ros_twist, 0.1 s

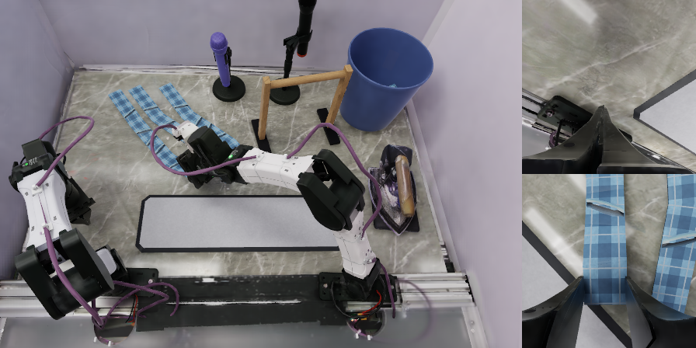R 296 133 61, 42 58 -70, 77 -63 -6, 44. L 134 388 92, 11 11 -99, 69 -72 0, 0. Camera -217 -6 980, 49 -4 -87, 1 -100 6

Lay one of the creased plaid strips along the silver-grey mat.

right_twist: {linear: {x: -0.031, y: 0.078, z: 0.224}, angular: {x: 0.52, y: -0.35, z: 0.29}}
right_gripper: {position: 0.028}
left_twist: {linear: {x: 0.000, y: 0.000, z: 0.000}, angular: {x: 0.00, y: 0.00, z: 0.00}}
left_gripper: {position: 0.000}
